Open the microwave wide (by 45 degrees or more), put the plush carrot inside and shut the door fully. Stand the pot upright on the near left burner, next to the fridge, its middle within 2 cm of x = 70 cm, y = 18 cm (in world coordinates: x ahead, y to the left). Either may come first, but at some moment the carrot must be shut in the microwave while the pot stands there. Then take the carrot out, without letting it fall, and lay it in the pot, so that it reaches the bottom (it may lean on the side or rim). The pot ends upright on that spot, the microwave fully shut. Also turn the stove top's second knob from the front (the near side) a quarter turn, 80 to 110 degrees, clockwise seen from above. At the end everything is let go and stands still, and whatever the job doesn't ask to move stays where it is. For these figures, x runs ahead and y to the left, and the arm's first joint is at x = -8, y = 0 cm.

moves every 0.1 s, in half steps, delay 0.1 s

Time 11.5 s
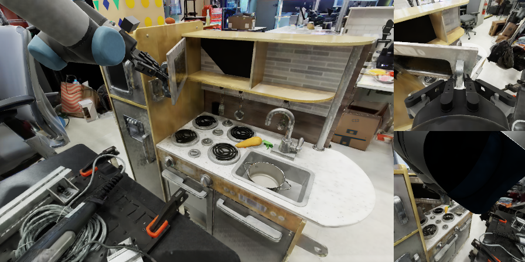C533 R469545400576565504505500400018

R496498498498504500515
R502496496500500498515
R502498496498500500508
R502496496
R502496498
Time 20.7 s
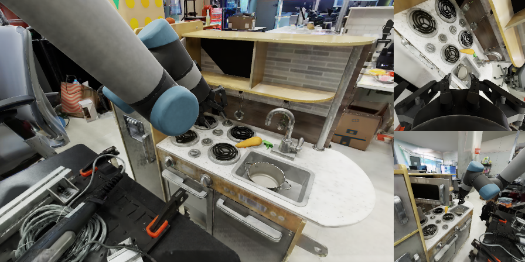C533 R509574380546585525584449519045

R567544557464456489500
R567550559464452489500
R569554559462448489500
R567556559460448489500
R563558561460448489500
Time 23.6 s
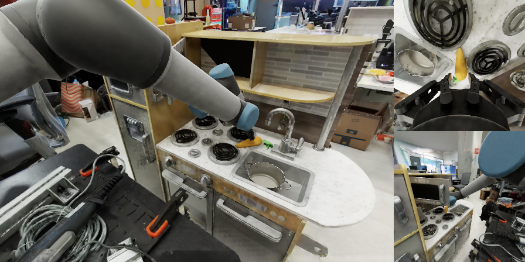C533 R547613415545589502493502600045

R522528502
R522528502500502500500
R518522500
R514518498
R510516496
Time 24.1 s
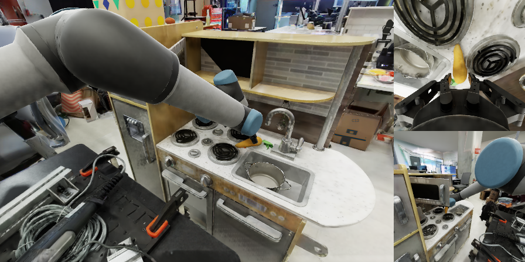C533 R551618416546589502494501600045

R510514494
R508512492
R506508488
R506504484
R504504482
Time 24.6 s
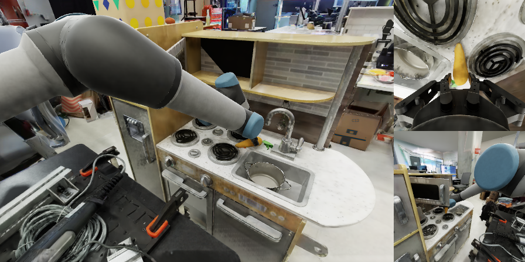C533 R552620415545589501494502600045

R506498484
R508500490
R510500494
R510504498
R508506498
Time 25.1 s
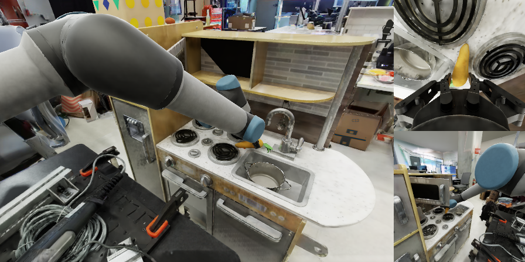C533 R553622412545589501494502600045

R508506498
R506504498
R506504498500502500460
R504504498500502500460
R504502498500502500460
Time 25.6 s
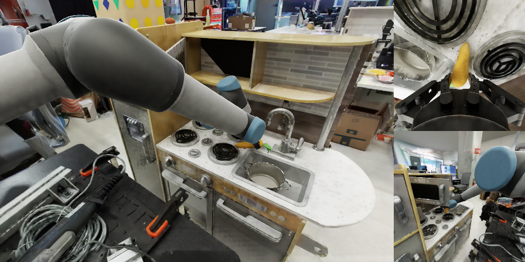C533 R554622413545589501494502600038

R502502498500500500467
R502502498500500500467
R502502498500500500467
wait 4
R498488498
R494476496
R492466496
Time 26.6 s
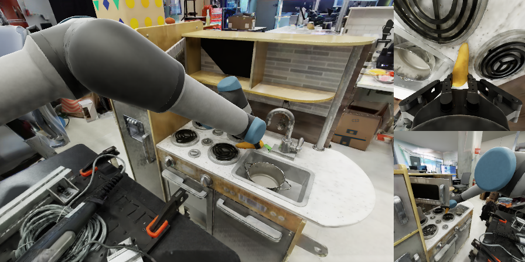C533 R554622412545589501494502600033

R494464496
R492464494
R486466490
R482466488
R482466488
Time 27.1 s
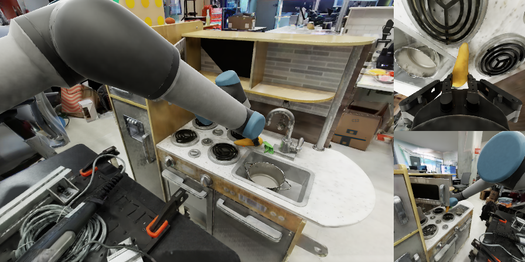C533 R551617410545589501494502600033

R484466490
R482466488
R482466488
R482466488
R482468490
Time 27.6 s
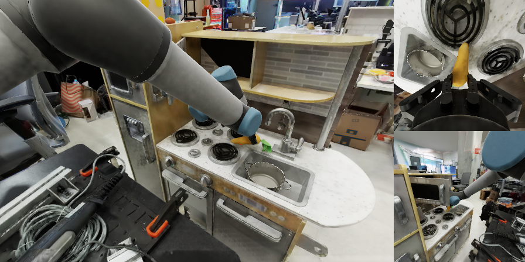C533 R547612406545589501494502600033

R482468488
R488474494
R494480500
R500488504
R500490504
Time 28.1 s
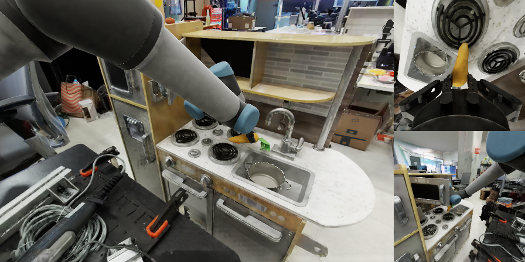C533 R545609404545589501494502600033

R500488504
R500490504
R500492502
hold
hold
hold
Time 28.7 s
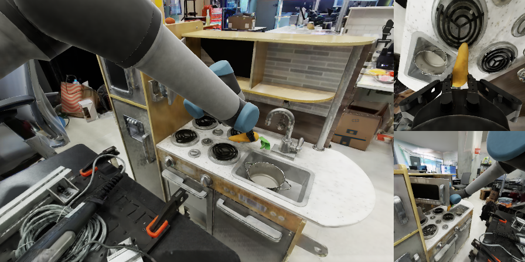C533 R545607405545589501494502600033

hold
R496486508508502500490
R482450528526508498490
R461398551552514499490
R439348569574518501490
R417316575586518505490
R399300566586514509490
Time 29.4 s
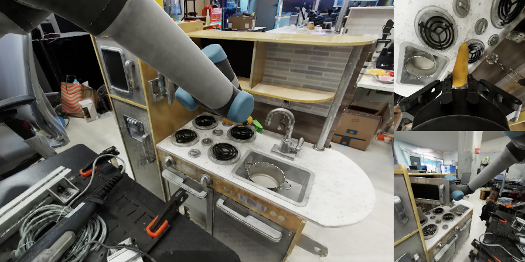C533 R537588414547584527503468595033

R393308550580508511490
R401338532564504511490
R430394517542500509490
R466452505518500506490
R490490502
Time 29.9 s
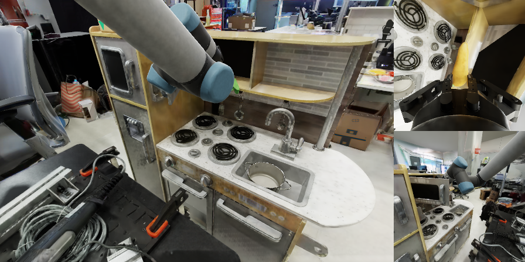C533 R517552423543565563511427567033

R500502498
hold
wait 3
R508504510500498500490
R516506520
R520506526500496500490
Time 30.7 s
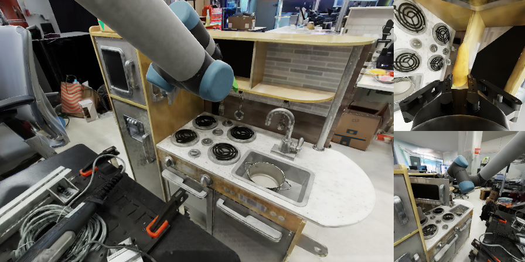C533 R517552424543564564512426567033

R520508526500494500490
R518510526500494500490
R520510528
R520510526498496500490
R520512528498494500490
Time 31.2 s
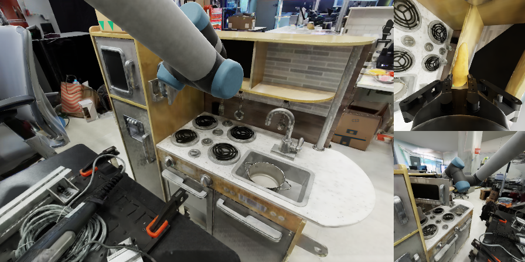C533 R521552430541564565510426567033

R518514528
R518514528
R518514528
R518514528
R516516528
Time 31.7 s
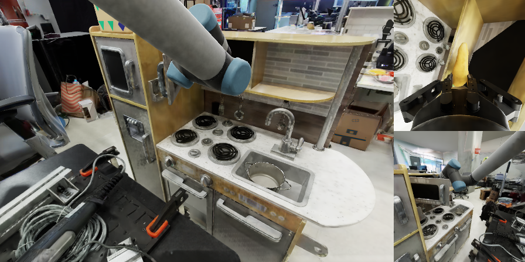C533 R525553436539564566508426567033

R514516528
R514516528
R516516528500502500490
R516518528500504500490
R514522528500506500490
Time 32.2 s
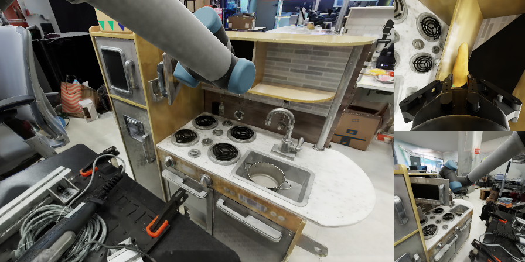C533 R529555442540564566508426567033

R512520526
R508520518
R504516512
R500514504498502502514
R498510504500502502507
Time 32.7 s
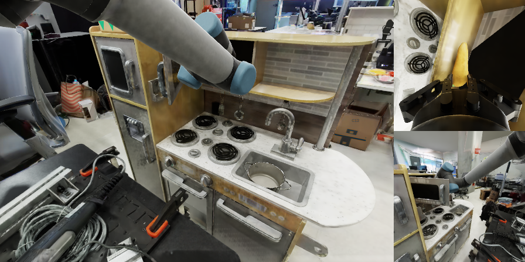C533 R532557446541564565509426567032

R498510502500502502507
R498506502
R498508502
R498508502
R498506502
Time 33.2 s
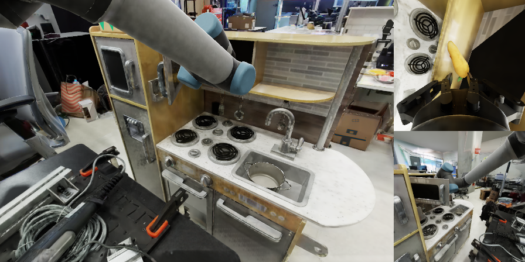C533 R531558446541564565510426566039

R500500500
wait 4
R496492490500498500500
R492486482500496500500
R488480474500494500500
R490478476500492498500
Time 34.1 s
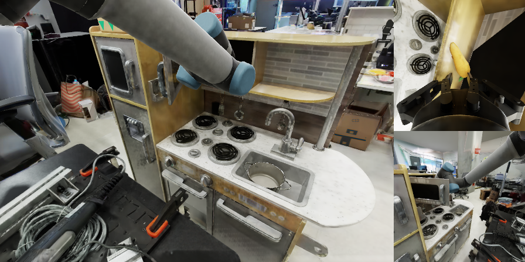C533 R530558445540565565510426567039

R488478472500494498461
R488480472502494498461
R489480470502496500463
R488482474500494500478
R492484482500496498494
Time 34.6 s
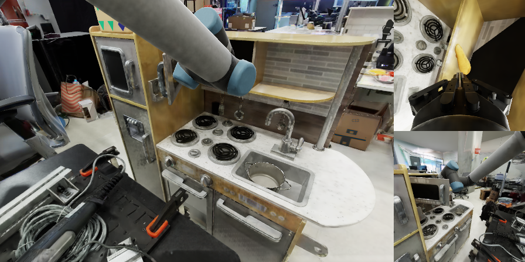C533 R527555439537564567507426567003

R492486482
R494486482
R492486478
R492486482500498500499
R492488482
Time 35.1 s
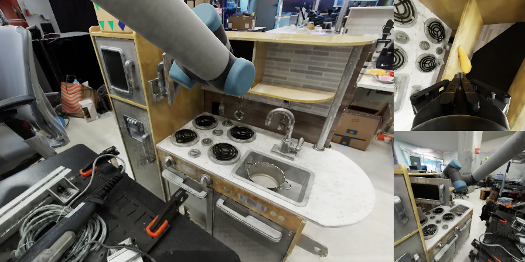C533 R526553435537564567506426567001

R492486484
R494488486500498498499
R492484484
R490480480
R486476474
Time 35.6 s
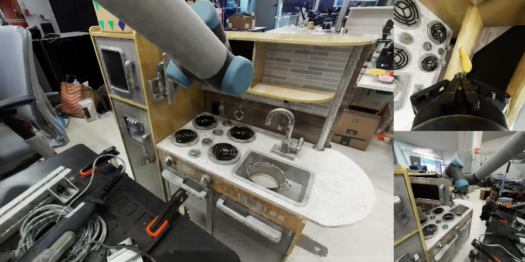C533 R524552432536565567505426568001

R486474476
R492482484
R496488492
R500494498
R500494498
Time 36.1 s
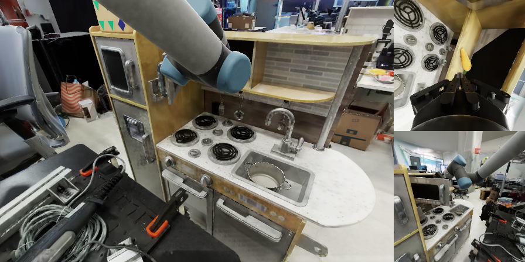C533 R521549428536565567505426568001

R502494498
R502494498
R500494500
hold
hold
hold
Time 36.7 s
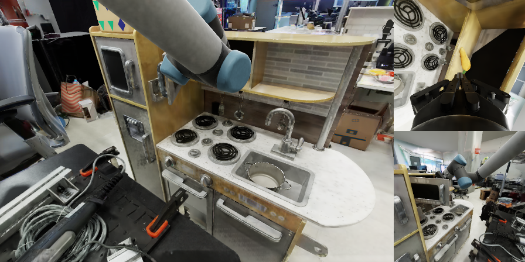C533 R522548428536564568505426567001

hold
R496494500502500502499
R486480500502506508499
R470456499504514516499
R452434497506524522499
R436416495508530528499
R422404491507534532499
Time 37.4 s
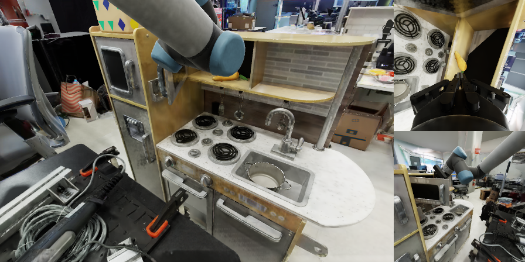C533 R516539428536566566518426564001

R412396485507538536499
R404394476509542536499
R401398468509544534499
R401404464509542532499
R407414460509540530499
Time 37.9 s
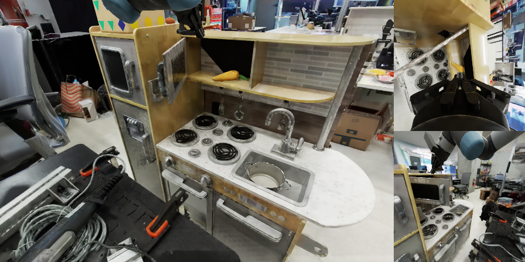C533 R496516423537571560555431548001

R415426461510536526499
R427440463508532522499
R443456469504524516499
R464474479502516510499
R484490490502506504499
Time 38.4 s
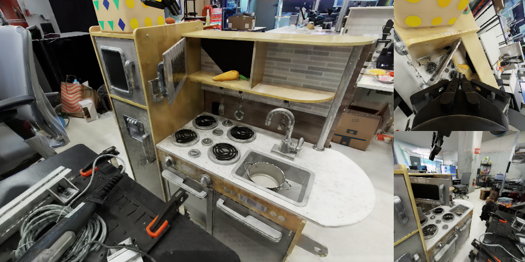C533 R479501415538574555576441528001

R496500498
hold
hold
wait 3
R498514502498504500499
R492540504500510496499
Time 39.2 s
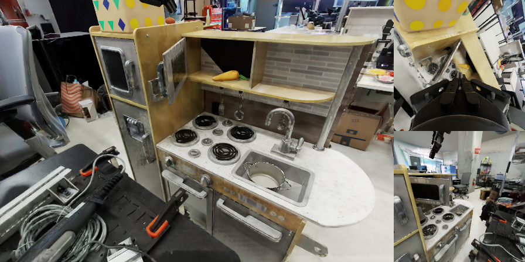C533 R478500414539574555577441526001

R482574504502518492499
R470602499504524486499
R458614489506530484499
R450612479508532484499
R449598469512530486499
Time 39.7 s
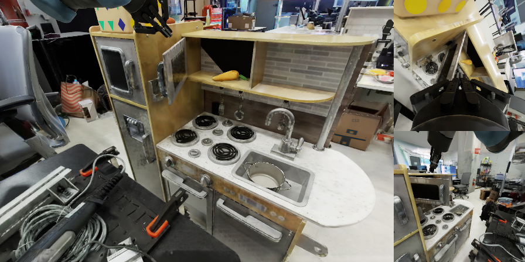C533 R472518413554569549574434511001

R455576469510524488499
R468548475508516492499
R486524490502506496499
R496508498
R498504502
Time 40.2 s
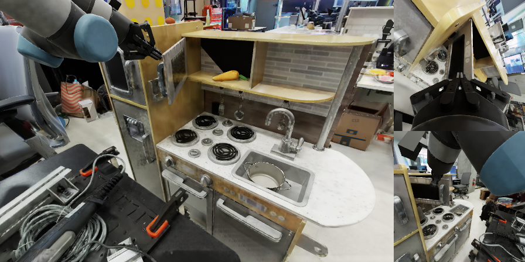C533 R465530408565561545570428497001

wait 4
R512502500
R524502500500502500499
R534500499
R534500497500500500499
R534500495500496500499
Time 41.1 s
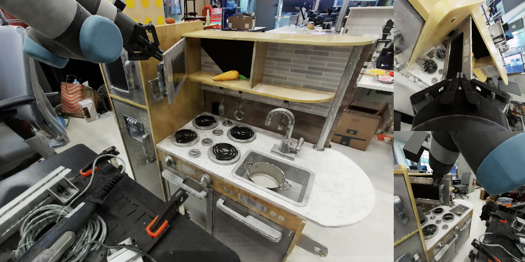C533 R468531408565562544570429497001

R534500495
R524498496
R526500496500498500499
R528498496500496500499
R536498497
